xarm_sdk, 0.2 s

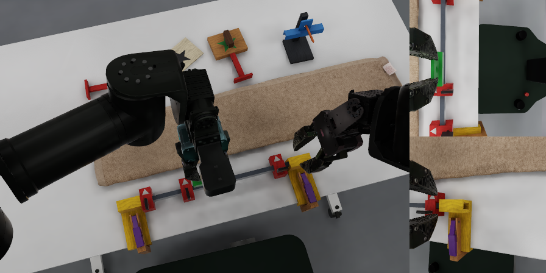R 353 -206 75, 1 27 -96, -100 -4 -2, 31. L 353 3 104, -22 -1 -97, -3 100 0, 30. Camera 170 50 856, 33 -8 -94, -23 -97 0
right.set_servo_cartesian([353.1, -205.7, 75.3, -178.7, 15.6, -87.5])
right.set_gripper_position(280)
left.set_servo_cartesian([352.9, 3.4, 103.8, 179.9, -13.0, -178.0])
left.set_gripper_position(265)

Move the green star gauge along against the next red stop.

right.set_servo_cartesian([353.5, -205.7, 75.3, -178.7, 15.6, -87.4])
right.set_gripper_position(278)
left.set_servo_cartesian([350.8, 1.8, 89.1, 179.5, -15.0, -177.9])
left.set_gripper_position(0)
